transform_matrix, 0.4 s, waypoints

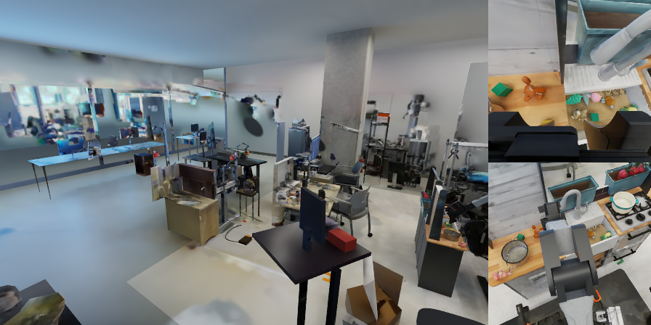R 547 -102 248, 59 -14 -80, -10 -99 10, 60. Camera 1027 2990 1475, 56 -79 -25, -81 -58 0
matrix: 0.802 -0.103 0.588 0.547 -0.023 -0.990 -0.143 -0.102 0.597 0.101 -0.796 0.248; gripper: 0.060

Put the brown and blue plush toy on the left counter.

matrix: 0.692 -0.503 0.517 0.559 -0.335 -0.859 -0.387 -0.259 0.639 0.094 -0.764 0.177
